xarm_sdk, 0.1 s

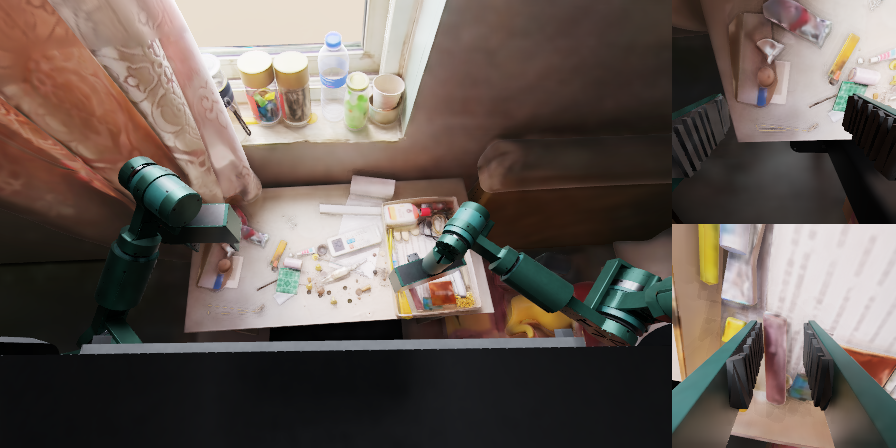R 223 -203 28, 0 0 -100, 31 -95 0, 27. L 280 261 183, -1 1 -100, 1 -100 -1, 80. Base. Head 0 68. Camera 60 -2 856, 37 0 -93, -1 -100 0
right.set_servo_cartesian([223.0, -203.4, 27.9, 179.8, 0.1, 17.9])
right.set_gripper_position(292)
left.set_servo_cartesian([280.0, 260.7, 182.6, -179.6, 0.4, 0.4])
left.set_gripper_position(850)
base.move(0.0, 0.0, 0.0)
head.move(0.0, 68.0)

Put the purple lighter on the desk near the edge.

right.set_servo_cartesian([223.1, -202.5, 28.0, 180.0, 0.1, 17.9])
right.set_gripper_position(248)
left.set_servo_cartesian([280.0, 260.7, 182.5, -179.6, 0.4, 0.4])
head.move(0.0, 67.9)
